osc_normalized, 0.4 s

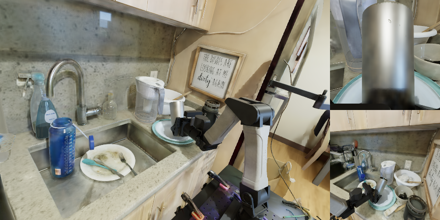R 468 -163 54, 93 -34 -11, -34 -94 -1, 69. Camera 25 521 502, 58 -71 -40, -71 -68 17

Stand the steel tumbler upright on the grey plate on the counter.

[0.102, -0.072, -0.116, -0.011, -0.044, -0.016, 0.24]
